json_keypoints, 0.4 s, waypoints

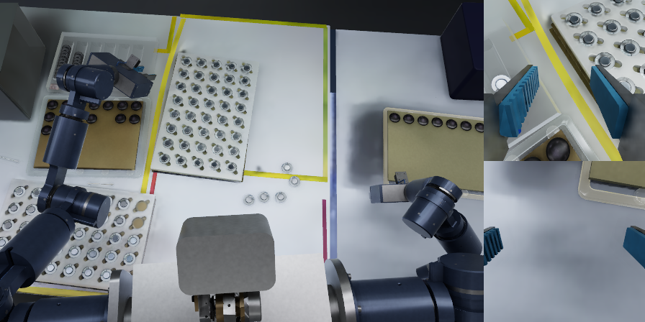R 308 -429 56, 29 0 -96, -2 -100 0, 91. L 704 221 97, 54 -41 -74, -64 -77 -4, 39. Camera -47 -12 1155, 40 -2 -92, -6 -100 0
{"right": {"points": [272.7, -429.0, 170.6, 308.5, -373.4, 56.1, 306.7, -484.8, 55.6]}, "left": {"points": [639.6, 269.7, 185.4, 685.3, 198.0, 95.6, 723.0, 243.7, 98.0]}}

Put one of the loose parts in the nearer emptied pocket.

{"right": {"points": [272.1, -430.6, 169.3, 308.0, -375.1, 54.6, 306.0, -486.5, 54.2]}, "left": {"points": [502.9, 89.1, 144.0, 481.9, 19.2, 44.3, 540.3, 23.2, 46.4]}}
